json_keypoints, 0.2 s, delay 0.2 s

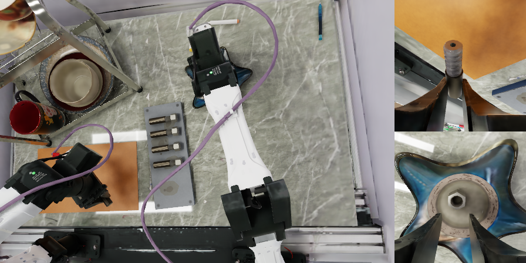R 531 -139 59, 48 17 -86, 39 -92 4, 39. L 172 176 77, -17 16 -97, 67 -71 -23, 20. Camera 304 -194 707, 10 15 -98, 3 -99 -14
{"right": {"points": [473.7, -159.0, 162.7, 519.3, -111.5, 58.1, 542.6, -166.2, 60.3]}, "left": {"points": [193.1, 156.9, 194.0, 186.0, 161.5, 72.6, 159.0, 190.0, 81.9]}}

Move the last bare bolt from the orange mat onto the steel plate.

{"right": {"points": [473.7, -159.0, 162.6, 519.5, -111.8, 58.0, 542.4, -165.9, 60.2]}, "left": {"points": [206.2, 144.9, 174.0, 200.5, 159.6, 54.6, 193.5, 177.8, 58.8]}}
